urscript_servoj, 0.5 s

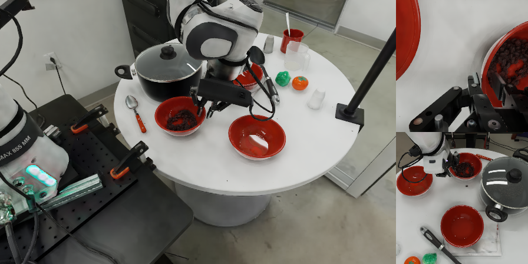R joints -25 35 8 -129 7 150 -65, 443 -103 57, -20 22 -96, -62 73 30, 25. Camera 60 -468 576, 46 47 -75, 69 -72 -3
servoj([-0.4346, 0.6079, 0.1355, -2.2509, 0.1302, 2.6109, -1.1296])
rq_move(184)

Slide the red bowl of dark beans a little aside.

servoj([-0.4382, 0.6148, 0.1388, -2.2536, 0.1330, 2.6376, -1.1361])
rq_move(255)
